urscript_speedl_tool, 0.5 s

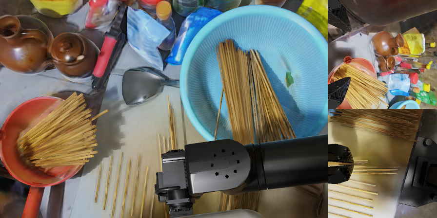R 29 1026 67, 1 100 -4, -100 1 -9, 3. L -405 883 161, 38 60 70, 88 -1 -47, 92. Camera 1093, 0 97 24, 100 0 0

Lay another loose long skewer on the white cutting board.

speedl(in_tool([0.044, -0.006, 0.090, -0.01, 0.00, 0.01]), a=5) # right
rq_move(255) # right
speedl(in_tool([0.000, 0.000, 0.000, 0.00, 0.00, 0.00]), a=5) # left
rq_move(0) # left
